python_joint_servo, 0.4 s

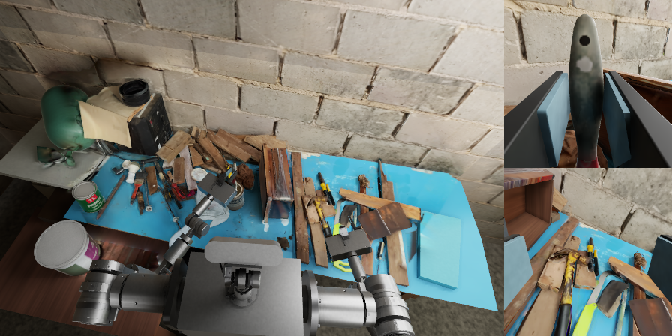R joints 72 -75 62 119 -42 -32 -149, 372 -369 250, 95 13 -27, 21 -93 30, 82. L joints -94 -106 121 -87 4 6 8, 575 98 274, 85 -53 5, -53 -85 -2, 22. Camera -150 -22 1362, 57 2 -82, 6 -100 2
right.servo_j([1.261, -1.305, 1.089, 2.078, -0.738, -0.563, -2.606])
right.gripper.move(0.082)
left.servo_j([-1.640, -1.847, 2.117, -1.516, 0.070, 0.100, 0.144])
left.gripper.move(0.022)

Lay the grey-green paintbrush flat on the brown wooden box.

right.servo_j([1.615, -1.245, 0.842, 2.030, -0.649, -0.709, -2.643])
right.gripper.move(0.069)
left.servo_j([-1.693, -2.022, 2.157, -1.694, 0.501, 0.530, -0.298])
left.gripper.move(0.000)
